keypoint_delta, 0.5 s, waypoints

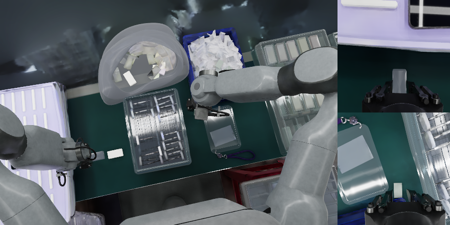R 111 1194 248, 0 100 0, -100 0 8, 33. L -306 1209 65, -1 100 0, -21 0 98, 31. Camera 1231, 0 98 20, 100 0 0

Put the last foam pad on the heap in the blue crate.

R500526500506499498497500499 L500500500502500489497500511
